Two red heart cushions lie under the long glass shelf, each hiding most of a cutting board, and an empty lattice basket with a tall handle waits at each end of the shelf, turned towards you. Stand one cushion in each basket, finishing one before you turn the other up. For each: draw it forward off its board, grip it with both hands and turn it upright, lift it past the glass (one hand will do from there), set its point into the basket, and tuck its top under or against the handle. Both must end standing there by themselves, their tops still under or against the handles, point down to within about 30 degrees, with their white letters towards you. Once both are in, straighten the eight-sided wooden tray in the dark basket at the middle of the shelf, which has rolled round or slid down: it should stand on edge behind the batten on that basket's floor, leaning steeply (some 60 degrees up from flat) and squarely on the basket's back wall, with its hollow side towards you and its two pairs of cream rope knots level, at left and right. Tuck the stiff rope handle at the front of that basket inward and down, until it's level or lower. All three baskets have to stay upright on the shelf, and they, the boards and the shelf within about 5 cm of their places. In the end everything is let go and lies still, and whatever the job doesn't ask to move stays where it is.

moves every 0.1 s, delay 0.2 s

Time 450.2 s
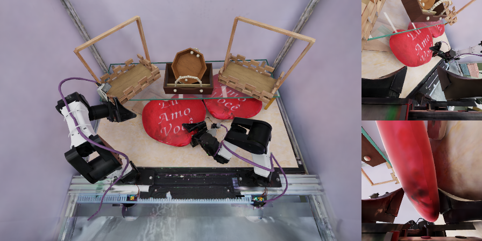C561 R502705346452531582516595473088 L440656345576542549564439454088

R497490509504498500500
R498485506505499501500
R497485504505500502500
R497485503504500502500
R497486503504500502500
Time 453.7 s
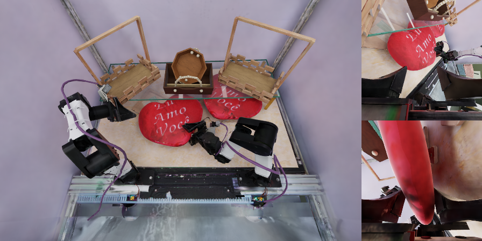C561 R499699343445526579510596475073 L438662347578542547561433459088

R501510455498498501490 L483542502481492480500
R502510461499499502490 L484542500483492480500
R505514466499501501490 L485542499484492480500
R508512481499503501490 L485544497485492480500
R510509491499504500490 L486544496485492481500
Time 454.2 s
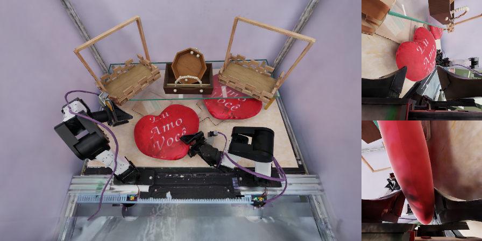C561 R496702326439528574513596474073 L431676350581538545550415482088

R511507498498504499490 L490534495489494485500
R512507499498503499490 L497534494490494487500
R511507499498503499490 L503535493491495487500
R510507498499502499490 L506538493491495487500
R509507499499502498490 L505529494492495489500
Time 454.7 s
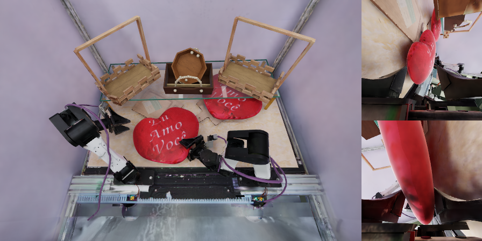C561 R496702323439527574511596474073 L426691350584531544535406500088

R507507499499502498490 L511519495495495491500
R504507500 L516509497497496493500
R504507500500501497490 L520507497496496493500
R503507500500500497490 L521506498496498493500
R503507500500500497490 L519504499497498494500
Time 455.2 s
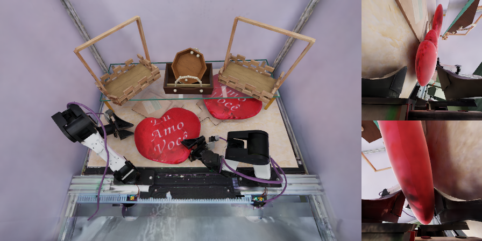C561 R498702323440527575510596473073 L428700348585527545527404508088

R502506500500500497490 L515502500498498495500
R502506500500500497490 L514501499498497495500
R502506500500500497490 L512500498498497496500
R502506500500500497490 L512498498498498496500
R502506500500500497490 L512496499499498497500
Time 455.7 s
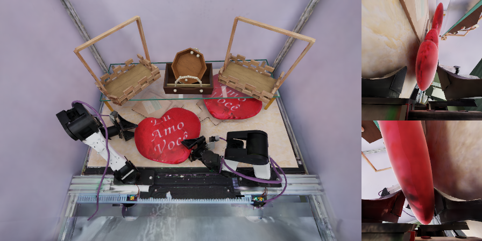C561 R498703323440527575509596473073 L433703348586525545523403511088

R502505500500500497490 L510495499500498497500
R502505500500500497490 L509495498500498497500
R502505500500500497490 L506496498499499497500
R501505500500500497490 L506496498499499497500
R501505500 L505496497499499497500
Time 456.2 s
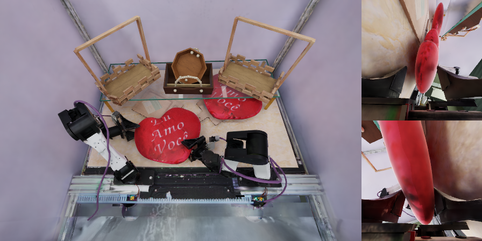C561 R498703323440527575509596473073 L436704348586525545523403511088

R501505500 L505496497499499497500
R501505500 L505496497499499497500
R501505500 L504496498
R501505500 L502497499
R501504500 L501498500
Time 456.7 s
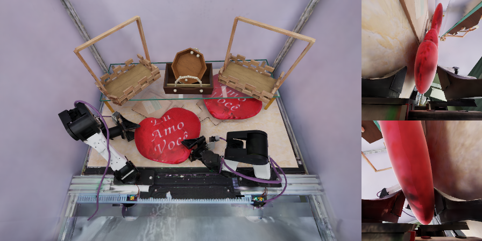C561 R498703323440527575509596473073 L436703348586524546521403512088

R500504499
R500503499
R500503499
R500503500
R500503500
R500503499
R500503499
R500503499
R500503499
R500503499
R500502499
R500502499 L511501503
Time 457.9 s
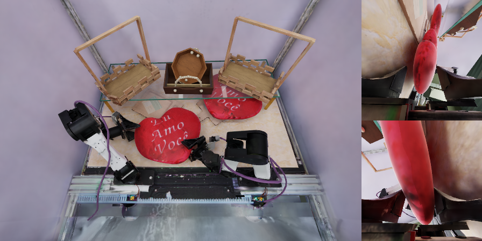C561 R498703323440527576510596474073 L437702348586523546520403512088

R500502499 L519501505
R500502499 L519502506
R500502499 L514503512503499502500
R500502499 L508504515504497502500
R500502499 L508505514503497502500
R500502499 L505504514504498502500
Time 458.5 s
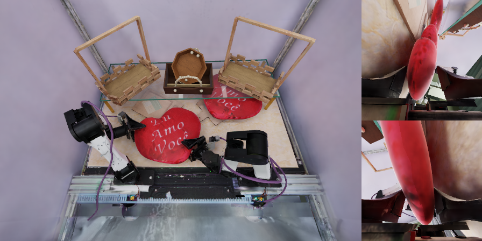C561 R498703323440527576510596474073 L445702347587524543519403515088

R500502499 L503503515505498502500
R500502499 L501502514505498501500
R500502500 L503502512505498501500
R500502500 L504501512505499501500
R500502499 L505501512504499501500
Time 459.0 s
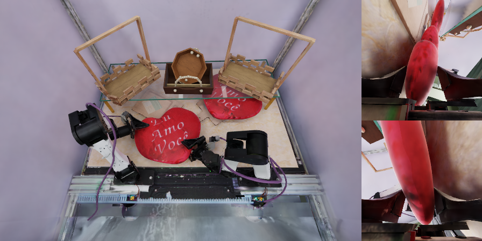C561 R498703323441527576510596474073 L449703348586525544519403516088

R499502499 L502501511504499501500
R500502499 L499502510504499502500
L496502509504499502500
R500502499 L497502507504499502500
R499502499 L496502506504499502500
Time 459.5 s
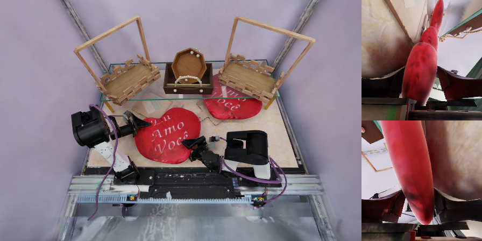C561 R498703323441527576510596474073 L451702350586524545518403516088

R500502499 L497502505504500502500
L497502505504500503500
L498502504503500502500
L498502503503500502500
L499502502
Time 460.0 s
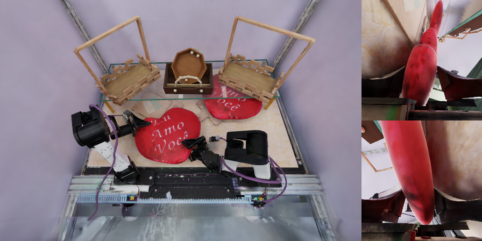C561 R498703323441527576510596474073 L451702351586523546519403514088

hold
hold
hold
hold
hold
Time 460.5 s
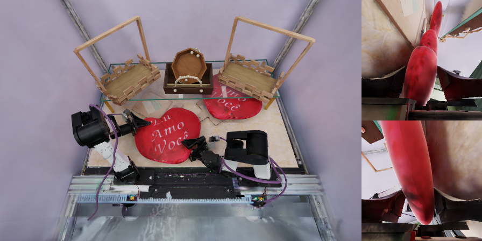C561 R498703323441527576510596474073 L450703352585523546521403511088

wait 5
R500502499499496496517 L500501499499500500460
R500502499498492494517 L500501499499500500460
R505502490497490492516 L500501499499500500460
R510495484499489495500 L501501499497500499460
R515493481500485494500 L501501498496500498460
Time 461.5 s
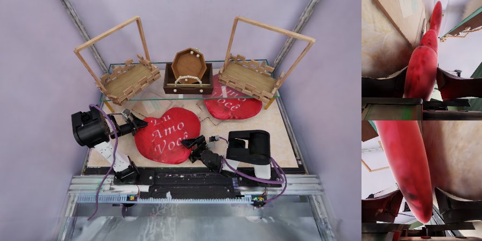C561 R498705322440532573516595472088 L450703352585523547521403509072

R518491482500481494500 L500502499496499498460
R511489488501484497500 L500503499495499499490
R503488492502489501500 L500504499495499499490
R497488494503493504500 L500503499496499499490
R496486497503496506500 L500503499497499500490
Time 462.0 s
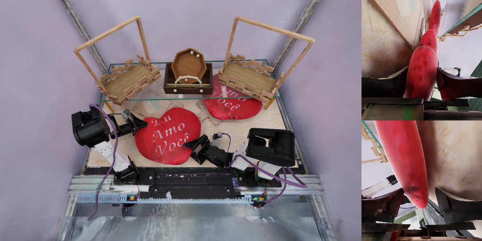C561 R505706318434544561532590470089 L451702352586521546520402508071

R496486497504496506500 L500503499497499500490
R496486497504496506500 L500503499
R501484502504489507500 L500503499
R506482507504482507500 L500503499
R508483510504476508500 L500502499
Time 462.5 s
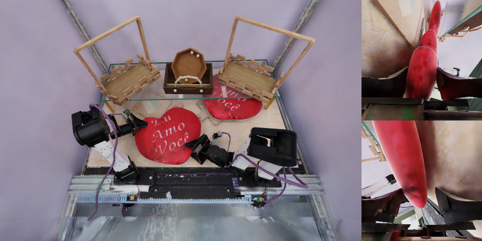C561 R505706318433544560534590471089 L451703352586521546519402509071

R510483511506474508500 L499502500
R509485510507472510500 L498502501
R510488509508471510500 L498502502503501503490
R497489512508476510500 L498502503504501503490
R486488515509481508500 L498502503504501503490
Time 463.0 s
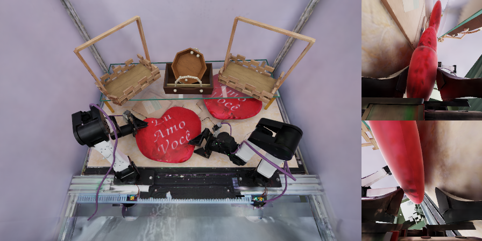C561 R511706322418543538537590478088 L451702351586521546516402515071

R482489515510489506500 L498501503505501504490
R481489518510496505500 L498501503505501504490
R481489519509501504500 L498501503504501503490
R481490521508503504500 L498501503504500503490
R480490522507505503500 L498501502503500503490
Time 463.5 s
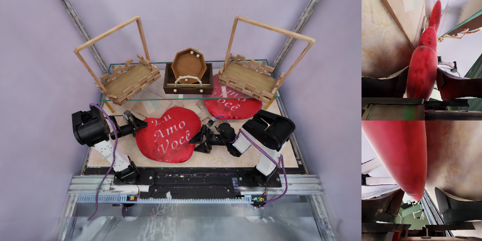C561 R510706324409538519536593487087 L451703351587521545516402514071

R481490523507506503500 L498502502
R481490524507507503500 L499502501
R481490525507508503500 L499502501
R482490526507508504500 L499502501
R484490526507509503500 L499502501
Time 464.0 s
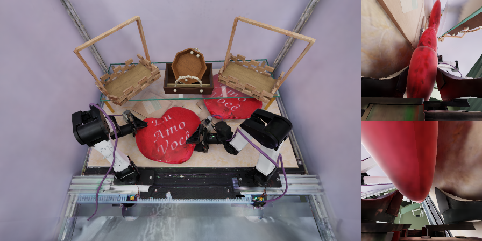C561 R506706324409537515536593489088 L451702351587521545517402512070

R487490526507509503500
R489490525507510503500
R490490525507510503500
R490490525507510504500
R491490525507510504500
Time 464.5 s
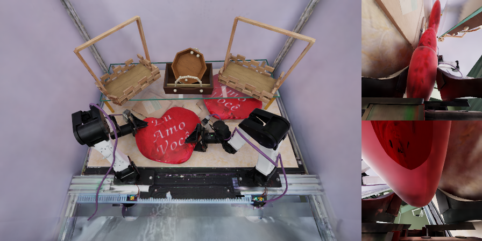C561 R504706325408537514536593489088 L451702351587521546517402511070

R492491524507510503500
R493491523506510503500
R493491523506510503500
R493491523506510503500
R493491523506510503500
R493491523506510503500
R494491523506510503500
R494491523506510503500
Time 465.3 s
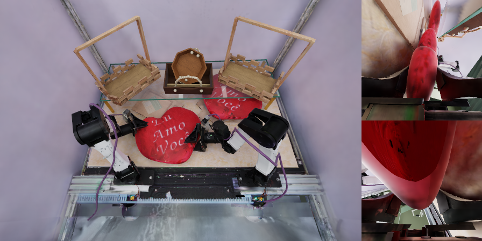C561 R504706325408537514536593490088 L451702351586521546518402511070

R494491523506510503500
R493491523506510503500
R494491523506510503500
R500500500500500500500 L500500500
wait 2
R499499502
R499499502
R500499502
R500496502
R499494502
R499493508502502501500
R498492514503503502500
R497492519505503503500
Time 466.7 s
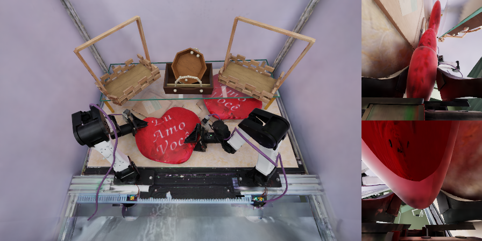C561 R504706325408538513536592489088 L451702352586521546518402511070

R496492521506504504500
R496492523506504504500
R496493525506505504500
R496494527506507504500
R496494529506508504500
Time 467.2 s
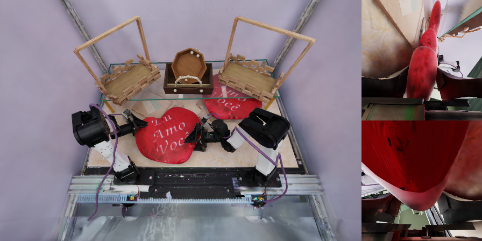C561 R504706325408538510537593491088 L451702352586521546518402511070

R496495531507509504500
R496495532506510503500
R497496531506511503500
R498495529506511502500
R498495528505511502500
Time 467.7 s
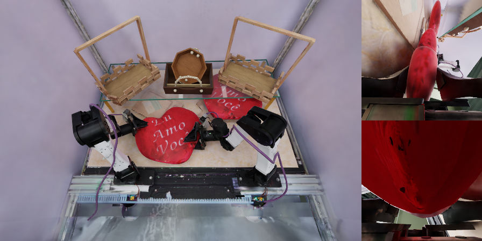C561 R503706327407535509535594493087 L451702352586521546518402511070

R499496527505511502500
R499496527505511502500
R499496527505511502500
R499496527504511502500
R499496527504511501500
R499496527504511501500
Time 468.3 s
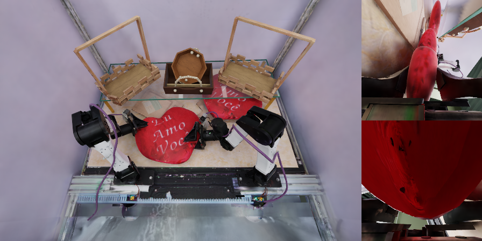C561 R503706327407535509534594494088 L451702352586521546518402511070

R499496527504511501500
R499495527505511502500
R499495527505511502500
R499495527505511502500
R500500500500500500500
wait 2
R500499503
R504496505500503500500
R507492506500505500500
R509491506500506500500
R511490506501507501500
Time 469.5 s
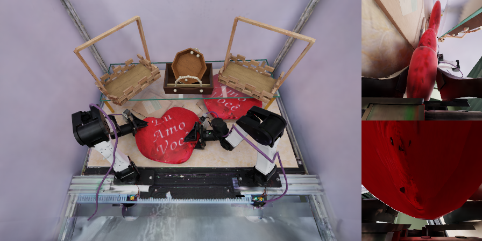C561 R503706327407535509535594494088 L451702352586521546518402511070

R509490507502507502500
R506490509503506503500
R503490510503506503500
R502490510503506503500
R502490510503506503500
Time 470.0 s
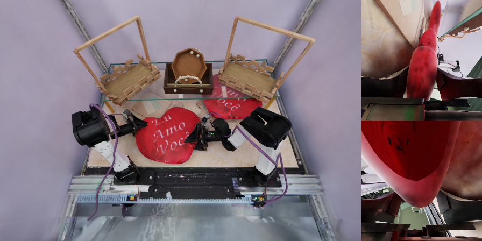C561 R505706326408537509537593491089 L451702352586521546518402511070

R502490511503506503500
R502490510503505503500
R500490510503504503500
R498490510504503503500
R497491509504502503500
